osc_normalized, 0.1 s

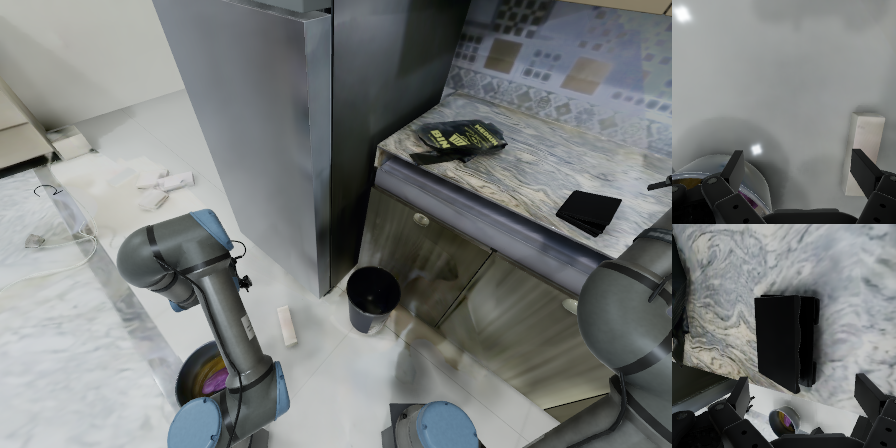R 397 -767 109, 43 40 -81, -59 -55 -59, 88. L 524 413 -615, -1 0 -100, 41 -91 0, 88. Camera -55 -16 535, 66 -1 -75, 0 -100 2

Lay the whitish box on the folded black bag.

[0.000, 0.000, 0.000, 0.000, 0.000, 0.000, -1.00, -0.038, 0.074, 0.098, 0.003, -0.004, 0.013, -1.00]
